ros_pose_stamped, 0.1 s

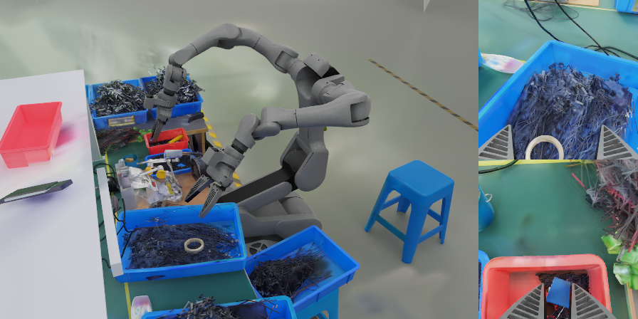R 677 -274 64, 37 -4 -93, -7 -100 1, 25. L 652 404 172, 70 19 -69, 25 -97 -1, 88. Camera 888 1480 1112, -28 -77 -56, -94 34 0
right_pose: {position: {x: 0.6773, y: -0.2742, z: 0.0636}, orientation: {x: 0.981, y: -0.034, z: 0.191, w: 0.013}}
right_gripper: {position: 0.0246}
left_pose: {position: {x: 0.6522, y: 0.4043, z: 0.1722}, orientation: {x: -0.913, y: -0.111, z: -0.388, w: 0.055}}
left_gripper: {position: 0.0878}

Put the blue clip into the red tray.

right_pose: {position: {x: 0.6792, y: -0.2763, z: 0.0522}, orientation: {x: 0.981, y: -0.034, z: 0.191, w: 0.016}}
right_gripper: {position: 0.0202}
left_gripper: {position: 0.0877}
